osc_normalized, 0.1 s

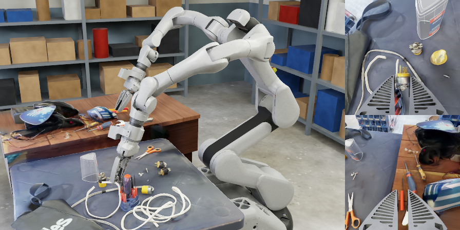R 573 -261 183, 56 14 -82, 23 -97 -1, 24. L 716 286 77, 37 1 -93, -67 -69 -28, 37. Camera 989 1682 864, -33 -88 -34, -94 35 0

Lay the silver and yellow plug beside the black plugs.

[0.000, 0.000, 0.000, 0.000, 0.000, 0.000, 0.58, 0.000, 0.000, 0.000, 0.000, 0.000, 0.000, 0.47]
